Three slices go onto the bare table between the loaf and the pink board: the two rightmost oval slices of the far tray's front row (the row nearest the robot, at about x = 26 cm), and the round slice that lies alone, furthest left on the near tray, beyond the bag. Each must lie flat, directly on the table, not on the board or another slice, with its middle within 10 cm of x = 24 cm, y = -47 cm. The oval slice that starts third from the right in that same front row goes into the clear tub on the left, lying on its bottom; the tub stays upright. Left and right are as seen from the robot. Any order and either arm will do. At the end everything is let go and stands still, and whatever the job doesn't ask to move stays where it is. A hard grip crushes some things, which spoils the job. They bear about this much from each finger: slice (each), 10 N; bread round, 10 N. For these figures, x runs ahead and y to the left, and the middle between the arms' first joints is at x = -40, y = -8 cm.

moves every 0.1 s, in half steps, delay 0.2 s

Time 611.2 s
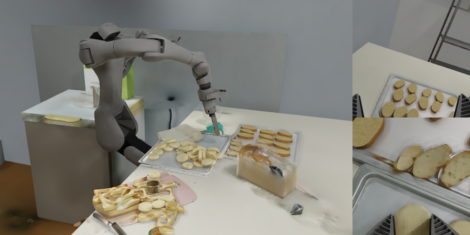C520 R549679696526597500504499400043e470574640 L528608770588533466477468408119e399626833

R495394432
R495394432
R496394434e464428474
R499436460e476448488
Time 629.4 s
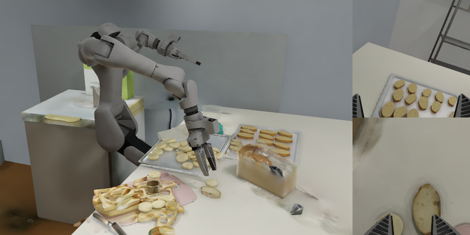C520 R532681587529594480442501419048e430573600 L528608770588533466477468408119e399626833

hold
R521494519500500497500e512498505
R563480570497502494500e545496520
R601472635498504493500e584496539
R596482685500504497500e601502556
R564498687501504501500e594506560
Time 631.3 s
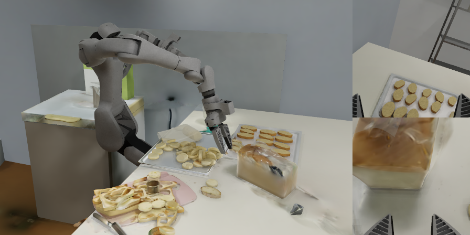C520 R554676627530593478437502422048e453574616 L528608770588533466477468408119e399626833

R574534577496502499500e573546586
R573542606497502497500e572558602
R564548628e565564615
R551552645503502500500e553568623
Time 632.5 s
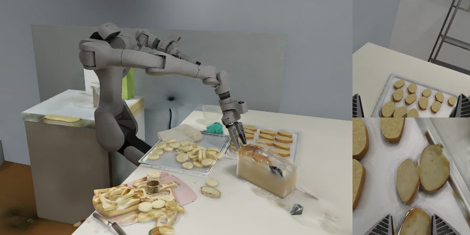C520 R577692675532592477433505426048e473597658 L528608770588533466477468408119e399626833

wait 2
R494508497
R490518496
R494520495
R500518494e494526495
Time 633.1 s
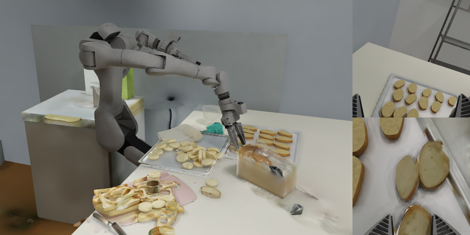C520 R576693675531592478433505426048e473598658 L528608770588533466477468408119e399626833

R497516497e493528493
R486522498
R487518502
R492512503
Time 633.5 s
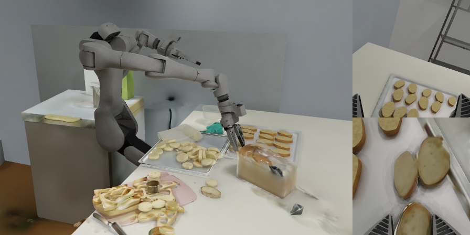C520 R575696676531592478433505426048e472600657 L528608770588533466477468408119e399626833

R496508499499500499485
R498504496499500499485
R501502493499500499494
R501502493
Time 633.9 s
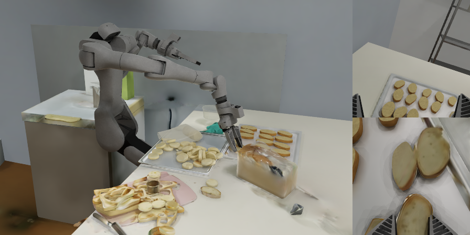C520 R574698677532592478433506426034e472601655 L528608770588533466477468408119e399626833

R501500493
R503500494
R503490494
R501480496
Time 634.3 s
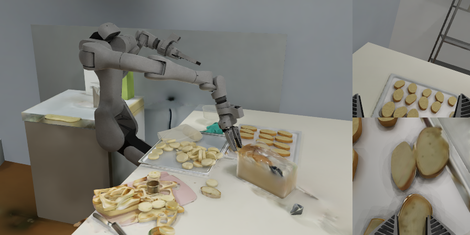C520 R574698677532592478433506426034e472600654 L528608770588533466477468408119e399626833

R498460493
R498446490
R486422471500494500500
R476404456499488499500
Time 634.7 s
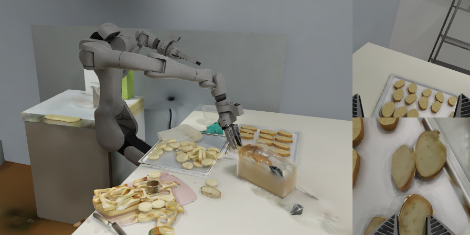C520 R573692676532592478433505426034e471595650 L528608770588533466477468408119e399626833

R468392443499486499500
R465390443499486499500
R482430461500492497500
R496470480
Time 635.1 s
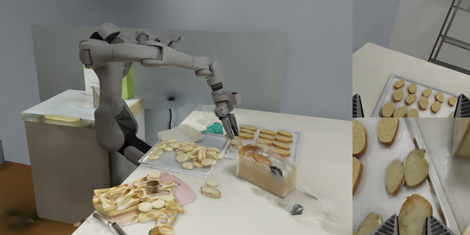C520 R566672667534592481441505419034e469581636 L528608770588533466477468408119e399626833

R498496496
hold
hold
hold
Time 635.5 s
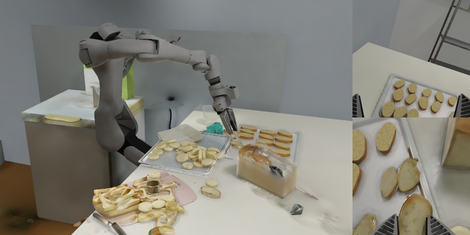C520 R565671666534592481441505419034e466576632 L528608770588533466477468408119e399626833

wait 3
R508496488e498500496
R524486454500496494500e488500478
R540472407500492489500e471500454
R544462355499490486500e455500434
R530460315498490487500e439502422
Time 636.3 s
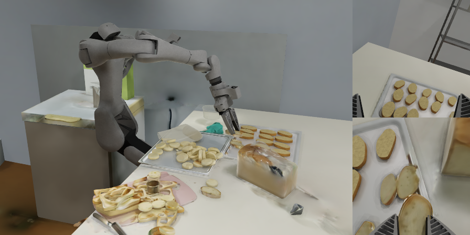C520 R570668658539591483444508417034e463576627 L528608770588533466477468408119e399626833

R500466282495490490500e425504416
R462478265496492496500e413506417
R416494261497496503500e405510423
R378510272499500507500e401512433
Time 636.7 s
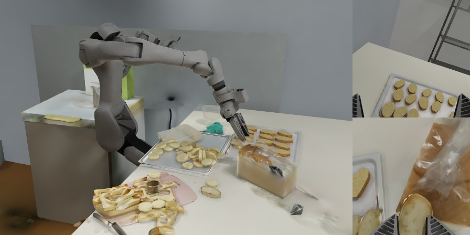C520 R571662618546587484452510413034e450577613 L528608770588533466477468408119e399626833

R355522300500504511500e405514444
R351528337502506515500e418514459
R371528383503506514500e438510473
R417516431503504508500e460506485
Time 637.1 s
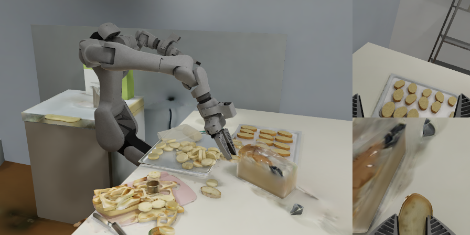C520 R545666579539591484451506413034e434579602 L528608770588533466477468408119e399626833

R462506470e481502494
R490500490
R498498496
hold
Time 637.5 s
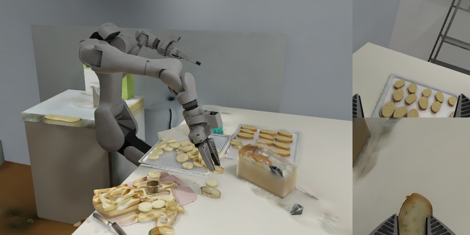C520 R535668571536592485450506414034e427580599 L528608770588533466477468408119e399626833

R498500496
R498500496
hold
hold
hold
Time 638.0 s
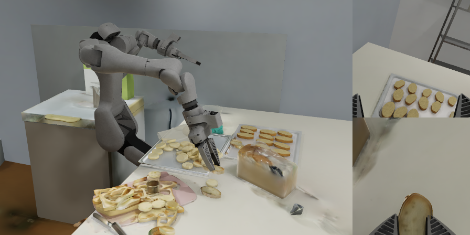C520 R535668570536592485450505414034e428581599 L528608770588533466477468408119e399626833

R501516493e501508501
R503556476e506532503
R497606459e510558507
R480644454e506574508
R467644462501500501500e500572508
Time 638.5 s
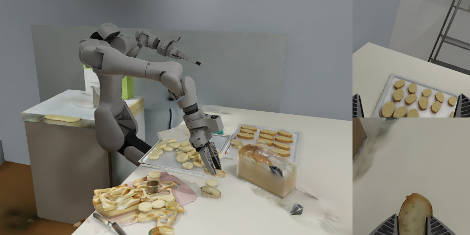C520 R536676565537592484450505413034e429585600 L528608770588533466477468408119e399626833

R469604477501498501500e496552507
R480552489e499526504
R493516496
hold
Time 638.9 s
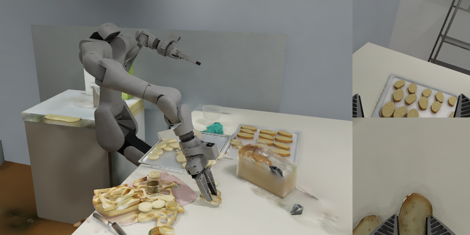C520 R531696560536592485451505413034e429595601 L528608770588533466477468408119e399626833

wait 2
R500508497
R500516497
R500512500500500500514
R500506503501500501514
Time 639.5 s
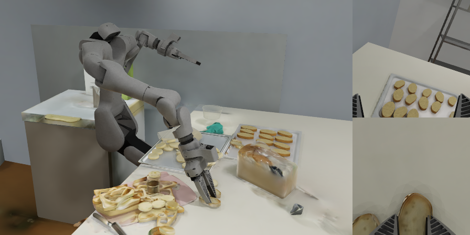C520 R531697560537592485451506413034e429596601 L528608770588533466477468408119e399626833

R500492503500500500509
R497484503
R497462503
R497446503
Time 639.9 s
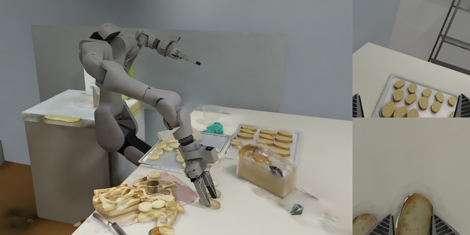C520 R531697560536592485451505413046e429595601 L528608770588533466477468408119e399626833

R488422508
R476406511
R471396511
R468394511
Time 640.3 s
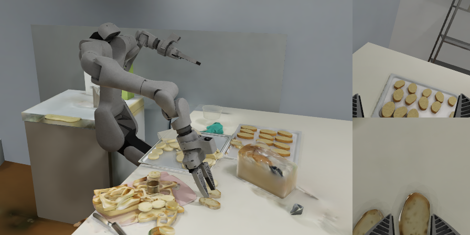C520 R528684561536592485451505413046e424590599 L528608770588533466477468408119e399626833

R482432508
R496472502
R500494503
R499498504
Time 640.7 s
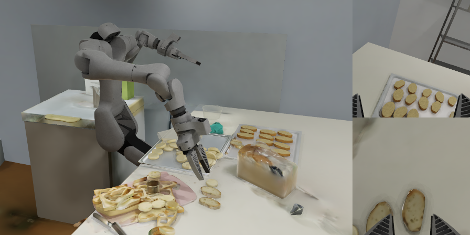C520 R524671562536592485451505413046e419585597 L528608770588533466477468408119e399626833

R499498504
R500498503
hold
hold
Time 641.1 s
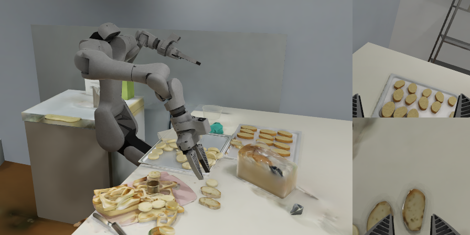C520 R524671562537592485451506413046e419585597 L528608770588533466477468408119e399627833

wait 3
L501498499e503502500
L505496494494502500500e510506501
L511490488490506499500e520516499
L516484485484506499500e534522499
L523480481482508499500e547528500
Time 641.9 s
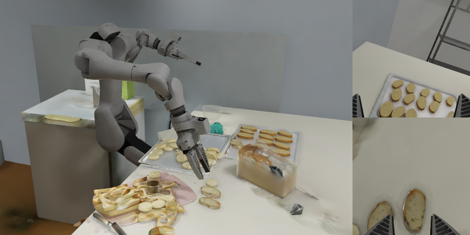C520 R524671562537592485451506413046e419585597 L529608769587532463475464410119e401628833

L527476474480512501500e559530501
L531474466477516501500e572532499
L537472458476518499500e579536494
L539470449475520501500e589534490
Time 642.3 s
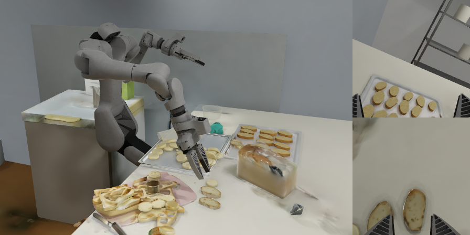C520 R524671562537592485451506413046e419585597 L534605763583527452469451418119e412634832

L542470440476522502500e599530488
L541470432477524504500e607524485
L541472421479528505500e614518480
L541474412482530505500e619508477
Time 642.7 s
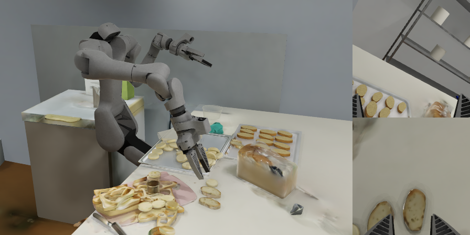C520 R524671562537592485451506413046e419585597 L542601750573520435459437434119e431639830

L539476405486530506500e621498476
L534480398490532507500e624488473
L532486396496532507500e623476470
L529492393500530508500e619466469
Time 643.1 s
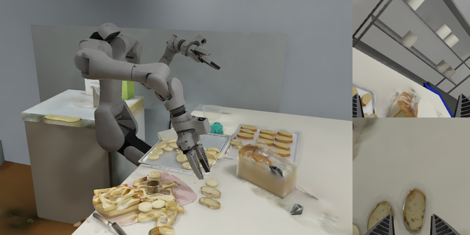C520 R524671562537592485451506413046e419585597 L549599729555517418451428452119e454639825

L524500394506528508500e615454467
L522506400510528507500e609444468
L522514409514524508500e601436468
L524522421517520508500e592430468
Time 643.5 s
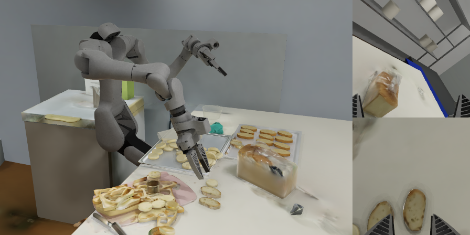C520 R524671562537592485451506413046e419585597 L552603706534524409447425460119e476632819

L527530435521516506500e582424470
L532536451524514506500e575418472
L537540469526510505500e566416474
L545540487527504503500e553418478
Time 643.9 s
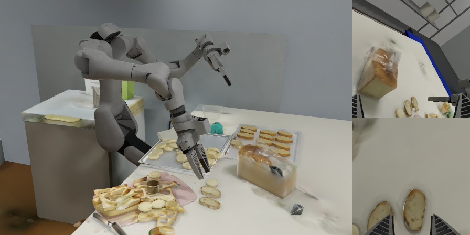C520 R524671562537592485451506413046e419585597 L556612690519540410447427456119e493618813

L548540501527500503500e545418481
L553538516527498503500e538420483
L556534530524496503500e531424485
L555528540523494502500e522430488
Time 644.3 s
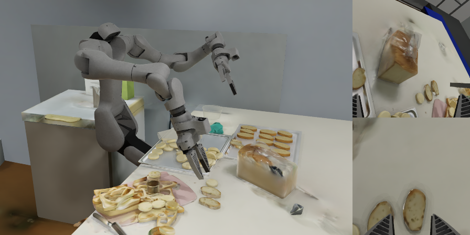C520 R524671562537592485451506413046e419585597 L564624689515558420449435444119e502603808

L554524548523492502500e517436491
L551518550521490501500e512444492
L547510549517490499500e508452497
L540508545513492501500e504460498
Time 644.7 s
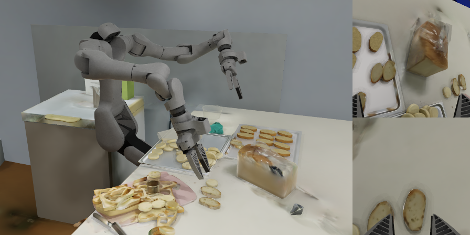C520 R524671562537592485451506413046e419585597 L573632697516571431454444431119e507591806

L533506541510494501500e503466500
L524500530507494498500e501476501
L516498521504496498500e500486503
L509498511e500494500
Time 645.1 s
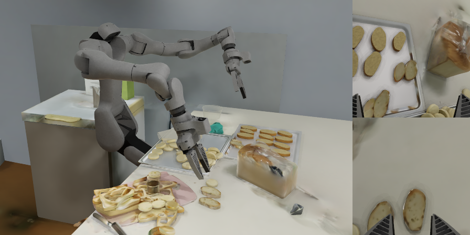C520 R524671562537592485451506413046e419585597 L579635705519576437458449425119e508585805

L506500505
hold
hold
hold
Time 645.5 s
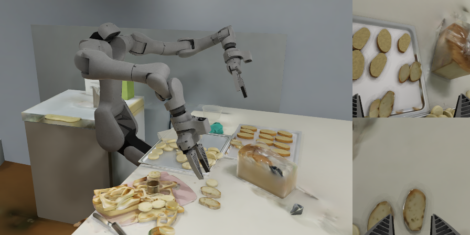C520 R524671562537592485451506413046e419585597 L580635706519576438458449425119e508583805

hold
L500504497e501498499
L494516480503502503500e507496487
L484536458504506504500e513492471
L479550437507510504500e517490458
L475562427510512504500e521486448
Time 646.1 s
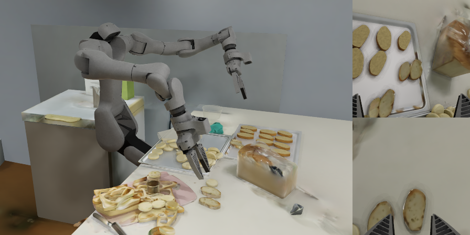C520 R524671562537592485451506413046e419585597 L579639702517578440457450424119e509583802

L470570420511514502500e520480440
L470578423514514499500e517478434
L473582432515516495500e514474429
L478582441518518492500e513472425
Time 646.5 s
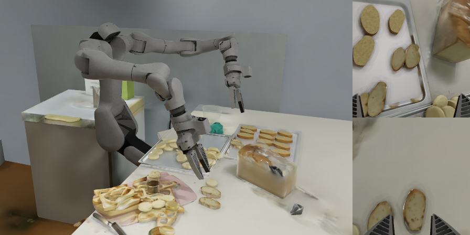C520 R524671562537592485451506413046e419585597 L572656689509584447451457424119e513580790

L488578457519518488500e507468422
L499574472519520485500e503468423
L512564490521520484500e499468428
L521552503521520484500e495470432
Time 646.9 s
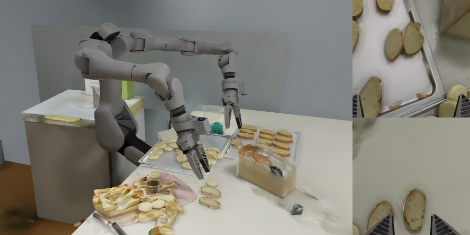C520 R524671562537592485451506413046e419585597 L569676682509591459439472426119e514575775

L527538512519520482500e492472441
L532526519516518482500e490474452
L533516517515516484500e492478462
L530504514511512488500e492484471
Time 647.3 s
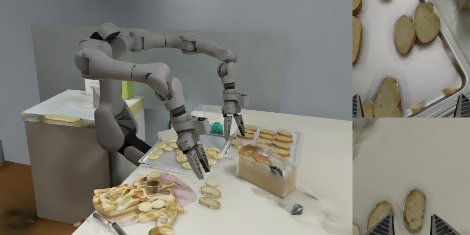C520 R524671562537592485451506413046e419585597 L573687686514595472427491432119e513570764

L517502508505506494500e495490482
L510498501e498496493
L504496496
hold
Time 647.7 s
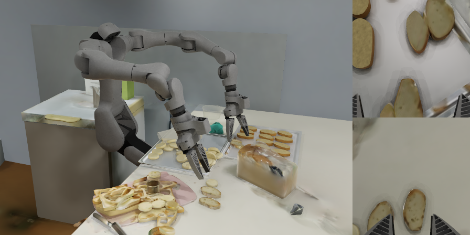C520 R524671562537592485451506413046e419585597 L577688689518595476423498436119e512568759

hold
hold
L499510501500504500460
L499518501500508500460
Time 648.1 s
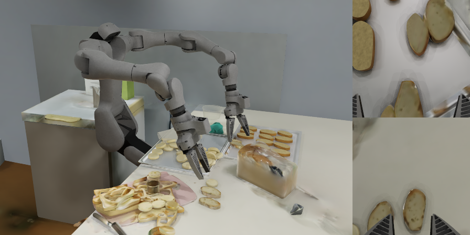C520 R524671562537592485451506413046e419585597 L577688688518595476423498436119e512568759

L496522502500506500460
L494522500500502500477
L494524503500500500486
L497524506
